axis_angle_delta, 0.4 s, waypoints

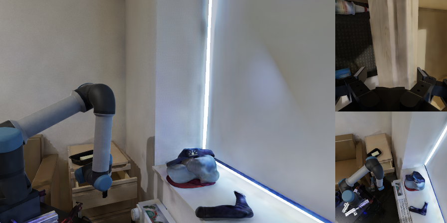R 551 79 -101, 34 38 -86, 57 64 50, 85. Camera -384 -817 548, 88 45 -13, 45 -89 2

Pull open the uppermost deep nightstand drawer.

position: -4.3 -6.4 0.5; rotation: -0.70 0.61 0.37 7.8; gripper: 8.5
